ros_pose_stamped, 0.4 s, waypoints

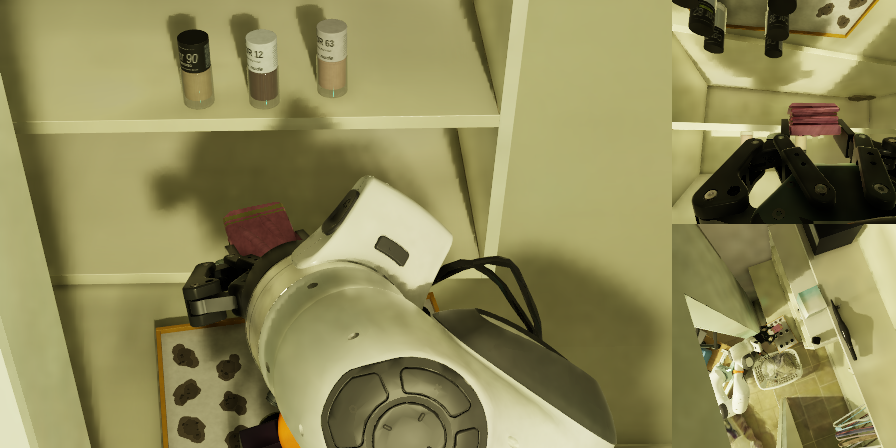R 636 -291 1000, 80 -41 -44, 44 90 -2, 48. Camera 169 65 1504, 57 -52 -63, -68 -74 -1
pose: {position: {x: 0.6356, y: -0.2912, z: 0.9999}, orientation: {x: 0.186, y: 0.827, z: -0.131, w: 0.514}}
gripper: {position: 0.0482}

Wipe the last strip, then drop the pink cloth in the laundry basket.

pose: {position: {x: 0.6433, y: -0.2342, z: 0.9336}, orientation: {x: 0.172, y: 0.827, z: -0.109, w: 0.525}}
gripper: {position: 0.0086}
